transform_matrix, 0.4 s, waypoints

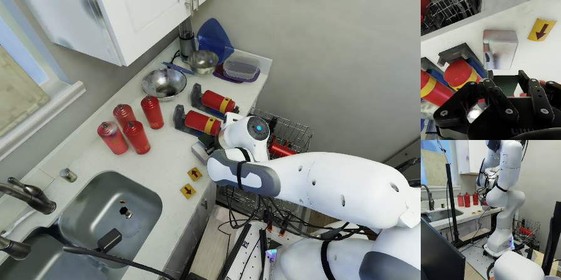R 455 -230 145, 49 -19 -85, 36 93 0, 46. Camera 249 197 878, 25 -50 -83, -89 -45 0
matrix: -0.792 0.363 0.492 0.455 0.307 0.932 -0.193 -0.230 -0.529 -0.002 -0.849 0.145; gripper: 0.046

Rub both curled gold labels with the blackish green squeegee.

matrix: -0.805 0.378 0.457 0.443 0.330 0.926 -0.185 -0.226 -0.493 0.002 -0.870 0.140; gripper: 0.030
